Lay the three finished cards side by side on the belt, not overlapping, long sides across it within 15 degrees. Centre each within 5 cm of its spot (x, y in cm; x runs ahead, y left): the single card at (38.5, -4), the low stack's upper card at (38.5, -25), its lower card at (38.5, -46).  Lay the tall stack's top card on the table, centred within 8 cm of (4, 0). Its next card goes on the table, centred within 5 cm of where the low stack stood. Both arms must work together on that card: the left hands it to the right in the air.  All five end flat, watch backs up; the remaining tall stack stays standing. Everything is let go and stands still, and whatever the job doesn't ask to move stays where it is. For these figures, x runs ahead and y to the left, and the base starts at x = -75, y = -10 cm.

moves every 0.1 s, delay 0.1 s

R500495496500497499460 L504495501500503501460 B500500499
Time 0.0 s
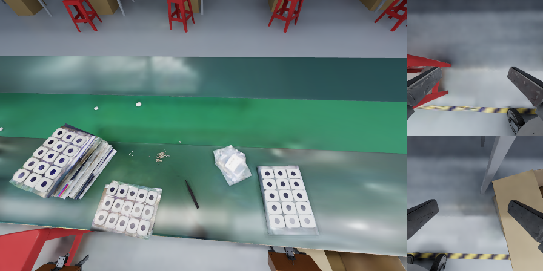C560 R576710233503586551600500495084e575635111 L348717221501587550600501495084e339632104 E500540

R498489495500494497460 L506488503500506502460
R498479487499487494460 L513477506500513505460
R497471480499481493460 L520468509500518507460
R498466478499479492468 L524463510500521508469e472497514
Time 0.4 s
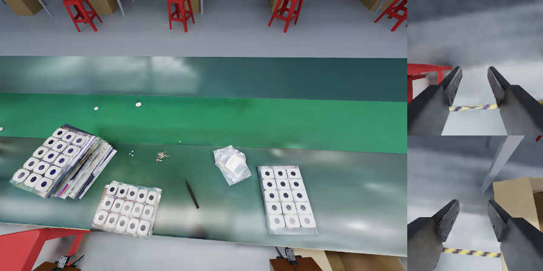C560 R575702227500586550599493513014e582633107 L355709223504587548597508476013e335631107 E500540

R498464477499478490486 L525461510500522508487e470497519
R499462482499477490500 L525461511500523508500
R499461486498476490500 L526461511500523508500
R499461494499476490500 L526461511501522508500
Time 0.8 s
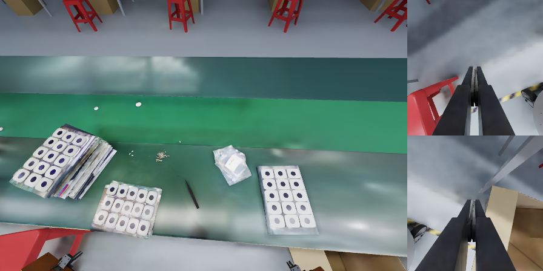C560 R574686218496589546587480546000e598629104 L367692227510589545581520444000e325630117 E500540

R499460501499476490500 L526461511501522508500
R499460505499475489500 L526461511500522509500
R499460509499475489500 L527460512500523509500
R500460509499476490500 L527460512500523508500
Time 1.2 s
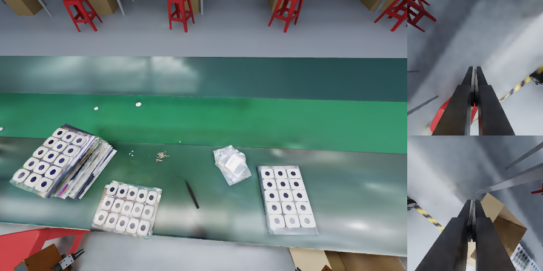C560 R574669219493591541560471575000e613623115 L380676230512590541553529420000e321630135 E500540

R499459510499476490500 L527461512500522507500
R500463520499477490500 L528460512500522508500
R500466530499478491500 L528460512500523508500
R500472543499481492500 L528464516500523508500
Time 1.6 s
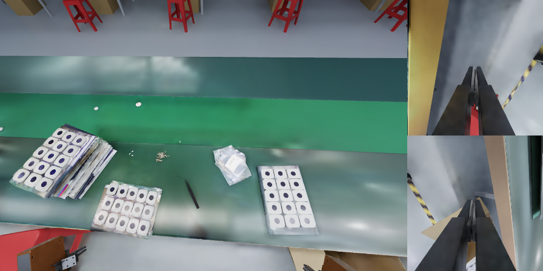C560 R574653226492593535525468591000e622617136 L392660234514592536518533407000e324627158 E500540

R501478552500483493500 L529468520500523508500
R501480554500484493500 L530473524500524508500
R501480553499485493500 L530477527500523508500
R500483545500487495500 L526481524500519507500e522483541
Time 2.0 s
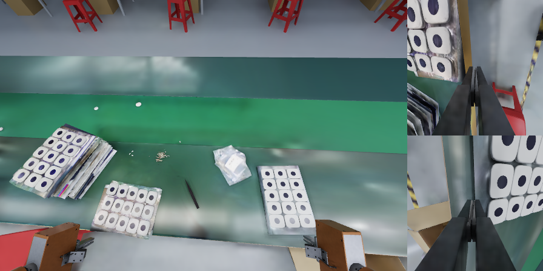C560 R575645248494595531498469595000e621612159 L405648243513594530479533408000e331620180 E500540

R500485537500489496500 L522483520500517505500
R500490525500493497500 L515489513500511503500
R500495515500497498500 L509493508500506502500
R500497508 L504497503500503500500
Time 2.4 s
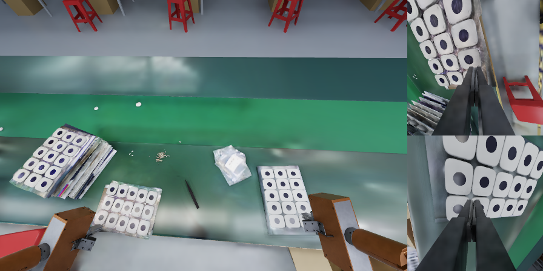C560 R575641259494595530486469594000e619607171 L411644250511595528461530413000e337614192 E500540

R500499502
hold
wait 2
B505501500
B509502500
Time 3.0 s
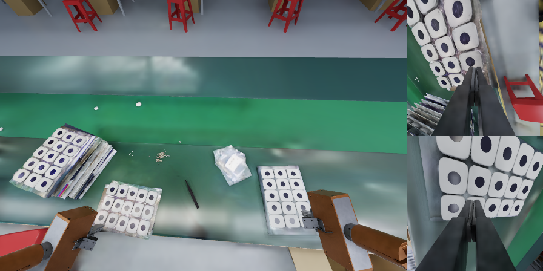C560 R575641260494595530486469594000e619607173 L411643250512595528461531413000e338614193 E500540

B514503500
B517504500
B518505500
B518505500
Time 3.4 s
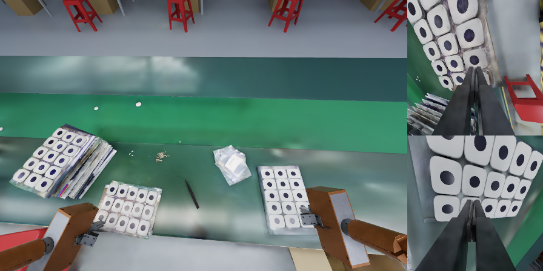C560 R575641263494595530486469594000e618607176 L411643253512595528461531413000e338614196 E500540

B518505500
B518505500
B518505500
B518505500
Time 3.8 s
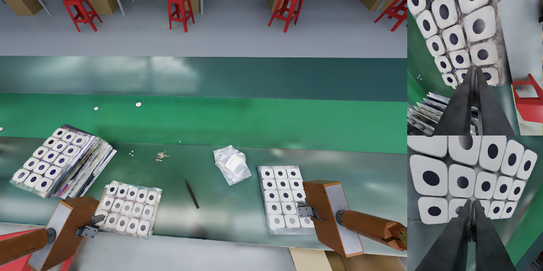C560 R574641268494595530486469594000e617607180 L410643258512595528461531413000e337614201 E500540

B518504500
B518504500
B518504500
B518505500
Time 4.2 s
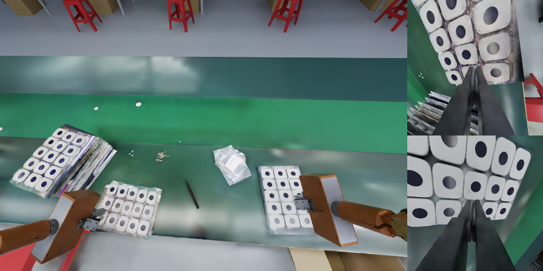C560 R573641273494595530486469594000e617607185 L409643263512595528461531413000e336614205 E500540

B518505500
B518505500
B518505500
B518505500
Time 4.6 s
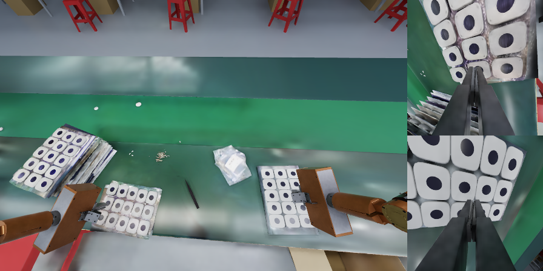C560 R572641277494595530486469594000e616607190 L408643267512595528461531413000e335614210 E500540

B518505499
B518505500
B518505500
B518505500
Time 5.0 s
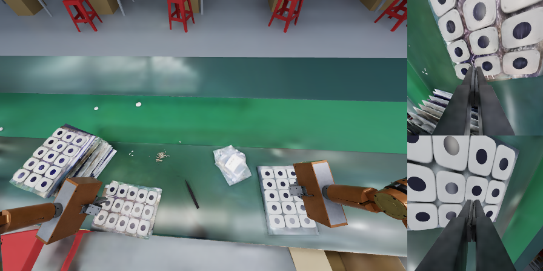C560 R572641282494595530486469594000e615607194 L407643272512595528461531413000e334614215 E500540

B518505500
B518504500
B518504500
B518504500
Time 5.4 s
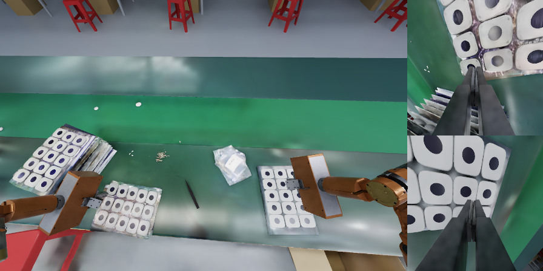C560 R571641286494595530486469594000e614607199 L407643277512595528461531413000e333614219 E500540

B514504500
B509503500
hold
hold
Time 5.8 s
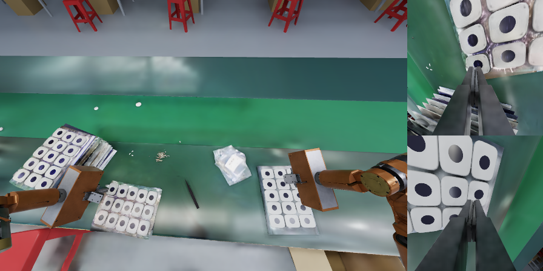C560 R570641289494595530486469594000e613607202 L406643280512595528461531413000e333614223 E500540

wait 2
R500502506 L500504510
R500504512 L500507520
R500506524 L500514527499500501500
R500509532500499499500 L500521531
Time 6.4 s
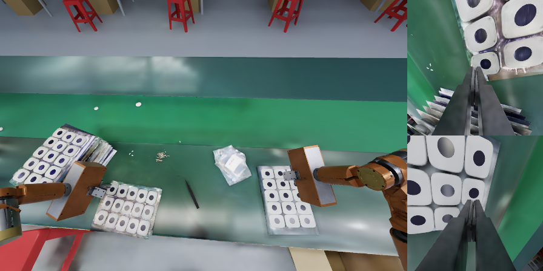C560 R571643295494595530486470594000e611607204 L406647287512595528460530413000e333613224 E500540

R499515524 L500520518
R499520514e483510502 L500518503
R499516507e485511497 L498510494
R498513500 L496502490
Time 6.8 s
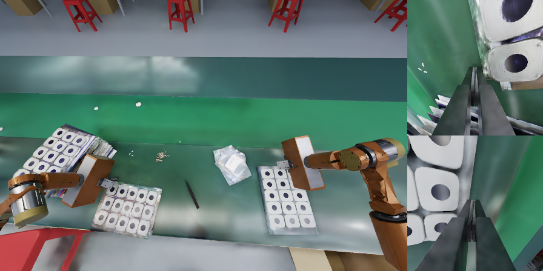C560 R571649303495595530485469594000e606608208 L406654291512595527460530413000e333613224 E500540

R499506491 L493501481
R500502484 L490501473
R499501472 L490501472
R500501461 L492501474
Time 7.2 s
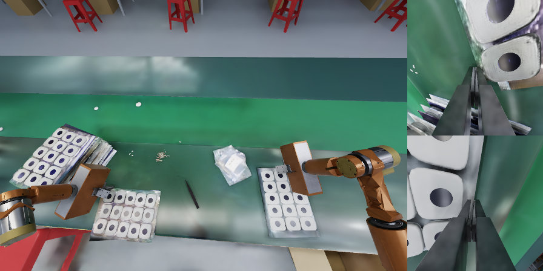C560 R570650297495595531485468594000e607611202 L403653281512595528460530413000e330616219 E500540

R500502460e509512471 L495501482
R500502463e507511473 L497502489
R500502473 L499493495
R500501483 L500484499
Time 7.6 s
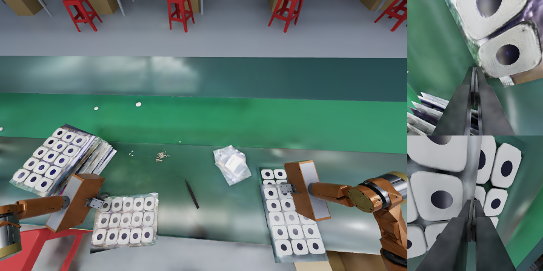C560 R569650282495595531484469594000e611614193 L401653275512596527460530413000e327617215 E500540

R500491492 L501482497503503498500
R500483498 L501483493505506496500
R500482493504499501500 L500491484510511492500
R500484485508498503500 L500496478515516488500
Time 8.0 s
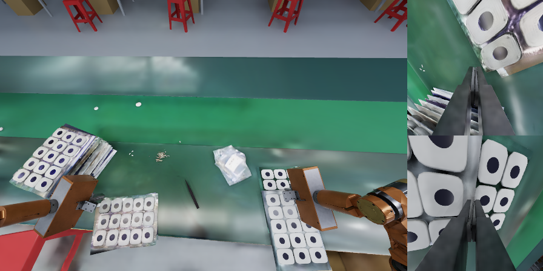C560 R569644279494594534484466593000e614614186 L403645273523591535454542421000e319617210 E500540

R501491471515496505500 L498500473516518488500
R501498459521494506500 L499500471516518488500e450500434
R503500452522493506500 L499500470516518487500e451493431
R503500451522493506500 L499500469515518486500
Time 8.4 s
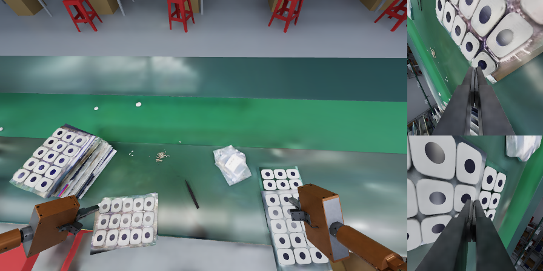C560 R568641265483579559481439577000e623611157 L403644261552573544447568450000e297615188 E500540

R503501449521494506500 L498501467513518485500
R503502447520494507500 L498501466511519484500
R503502445519494508500 L495503466510518483500
R503502444518494508500 L494503467509517482500
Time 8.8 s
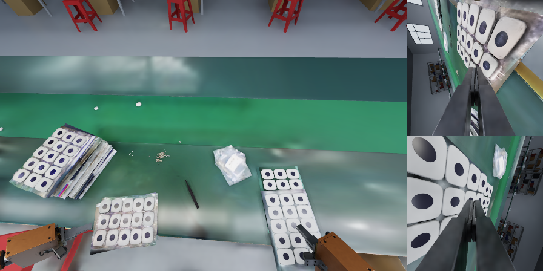C560 R568638245470552580481415549000e632595117 L403642247581547537458588480000e276600176 E500540

R507507446519495509540 L483509473509512481540
R509510449520496510540 L471514479509507480540
R514516454519498509540 L467515486508503482523
R516518462518499509527 L469516490506501485500
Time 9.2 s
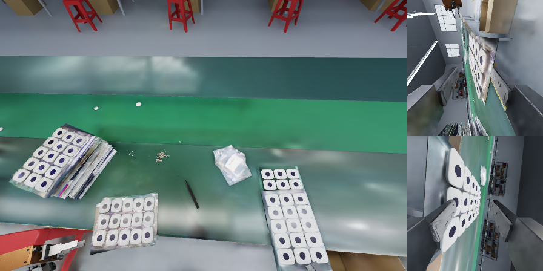C560 R572643222461522589491402520054e637577103 L393648237594517529484599495040e266583189 E500540

R511518477515499507513 L488516495505501488500
R505516489512500505500 L503517499503500491500
R495513509507500503500e484530504 L519510506501500495500
R486510527503500502500 L531505510
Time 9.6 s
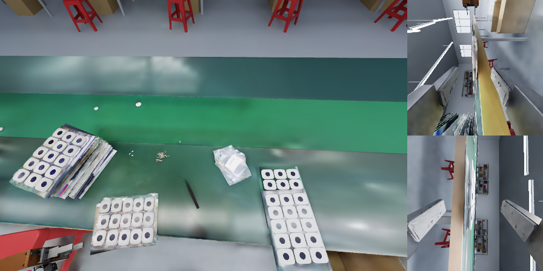C560 R573650217459503591498400503067e634584104 L392655237596503529497600499040e271590190 E500540

R484504532 L533501511e517523501
R484501532 L531500510e517521500
R488499524 L523499508
R491499517 L515500505
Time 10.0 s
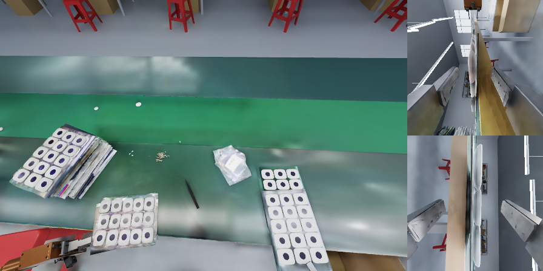C560 R568651231459500591499400500067e631593109 L405654241596502529499600499040e277597191 E500540

R496500508 L507500502
R499499502 L502500501
hold
hold
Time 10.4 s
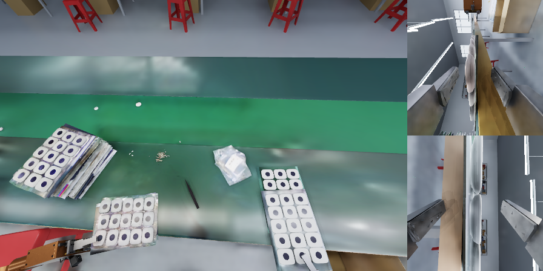C560 R567651232459501591499400500067e630595111 L407654241596502528498600499040e279599191 E500540

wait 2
R500501500500500500460 L500500500500500499460
R500501500500500500460 L500500500500500499460
R500500500500500500460 L500500499500500500481
R500500500500500500469 L500501500500500500491
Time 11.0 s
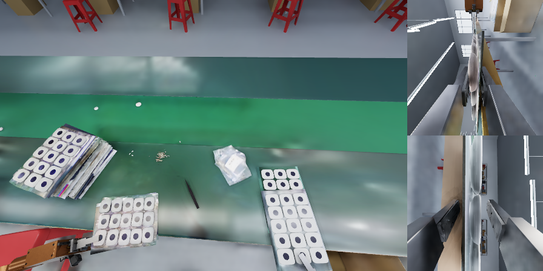C560 R567651232459501591499400500012e630595111 L407653242596500529500600500010e279599191 E500540

R500501500500500500488 L500492501500499500491
R500501500500500500491 L500484501500498500491
R500491501500500500491 L500467503500497500491
R500482502500500500491 L500451506501495499491
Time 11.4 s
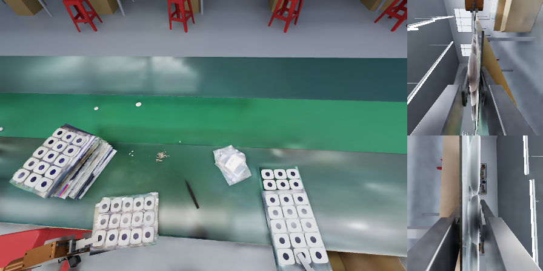C560 R566650233459501591500400501010e631594110 L408647242595502531498600499010e277599188 E500540

R498463508 L507452519501491499491
R496449512 L513459531500488499491
R485457528500501500491 L520474540499487499491e534546464
R475471544e485528515 L525486546500486499491e558562461
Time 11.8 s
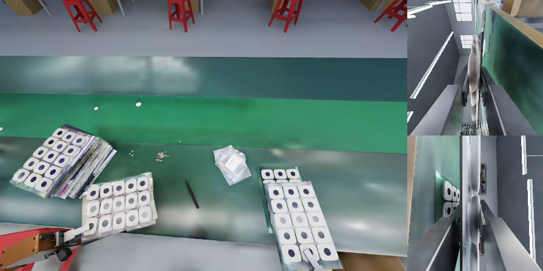C560 R564633239460502592499400502010e632594112 L414629255589501546499600501010e283606178 E500540

R469482553 L527491548500485499491
R466487557501501501491 L526492549499484499491
R465490558501502501491 L526493549498484499491
R465491559500502500491 L527495549498484499491
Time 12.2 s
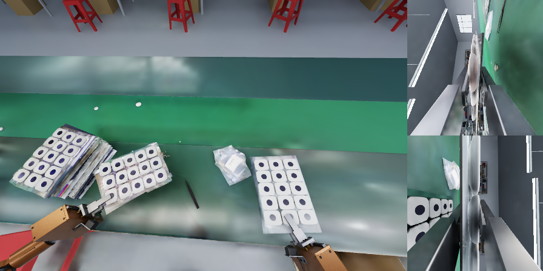C560 R551627264462502592500400502010e622609125 L425627276576503565498600499010e319628163 E500540

R465493559499501500491 L527496549497484500491
R465495559498501500491 L527497549497484501491
R465496559497501500491 L528498548497483501491
R465498559497501501491 L528499548496483501491
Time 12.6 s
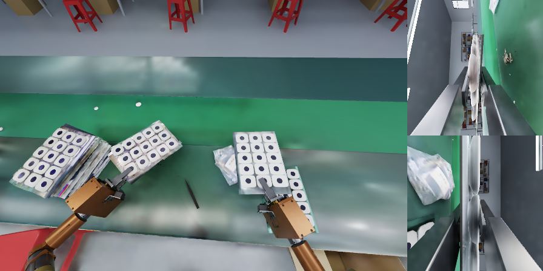C560 R538627289463506593500400506010e606625148 L436627298556507582496600494010e363636160 E500540

R466499559497502501491 L528498548496484501491e530492541
R466499559496502500491 L528498555498482503491e518492556
R465499559496501500491e462503560 L533496562499480504491e517487573
R465498559497501500491e464497560 L538493569499477504491e523479586
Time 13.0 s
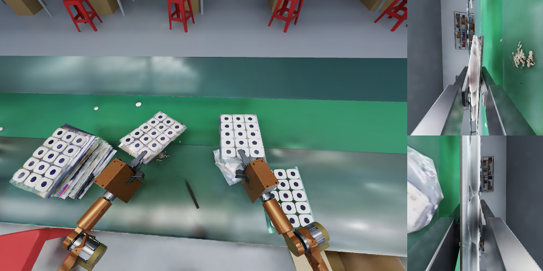C560 R524628315466512593501401513010e588630173 L445630312541516590497599484010e381631174 E500540

R466498559497501500491 L539489575500475504491e530467597
R466499559496501500491 L537484576502474505491e536454602
R469501553494501500491 L530485564500479505491e535448591
R473501547493501500491 L522490546497487504491e529448568
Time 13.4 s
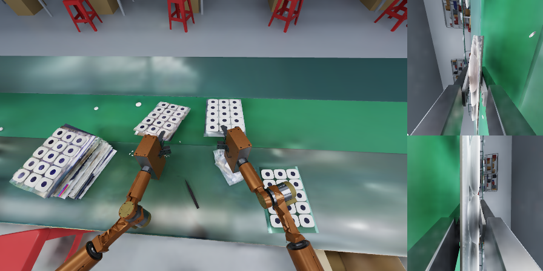C560 R511629340467519593501402520010e575626197 L459628337510520597496598480010e391619201 E500540

R485508532489501500491 L513503527491494503491
R494514518484500501491 L506510516486499504491
R498513509489500501491 L504513507490500501491
R500511504496500500491 L503510503497500500491
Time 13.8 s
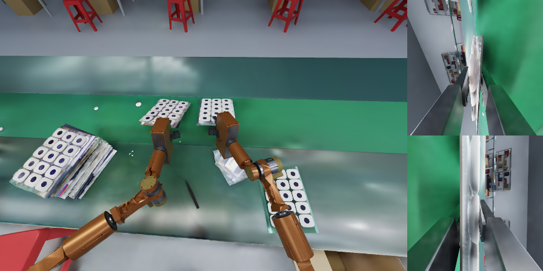C560 R507635350467535588503407538010e568621209 L460633346502535594494593465010e399606217 E500540

R499507501 L502506501
L502502500e496499504
Le496500503
hold
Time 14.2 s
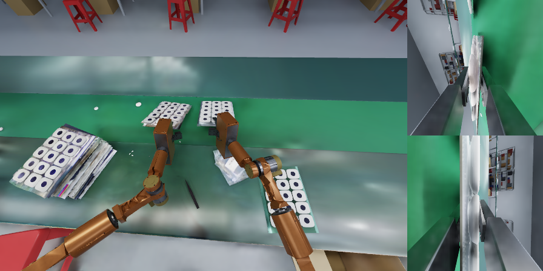C560 R507636350467535588502408538010e567620210 L462636345503536593493593464010e399604219 E500540

hold
hold
hold
hold
